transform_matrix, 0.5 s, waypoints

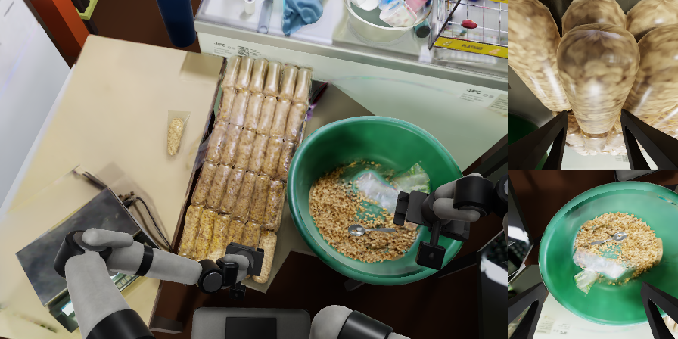R 296 -373 396, -2 -8 -100, 28 96 -8, 90. L 304 5 72, 49 -9 -87, 20 98 1, 49. Camera 58 -38 1216, 40 2 -92, 3 -100 -2
right matrix: -0.960 0.278 -0.024 0.296 0.279 0.957 -0.077 -0.373 0.001 -0.080 -0.997 0.396; gripper: 0.090
left matrix: -0.848 0.196 0.493 0.304 0.174 0.981 -0.089 0.005 -0.501 0.011 -0.865 0.072; gripper: 0.049

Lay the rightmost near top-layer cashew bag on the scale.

right matrix: -0.960 0.278 -0.023 0.296 0.279 0.957 -0.077 -0.373 0.001 -0.080 -0.997 0.396; gripper: 0.089
left matrix: -0.849 0.202 0.489 0.306 0.177 0.979 -0.096 -0.005 -0.498 0.005 -0.867 0.058; gripper: 0.018
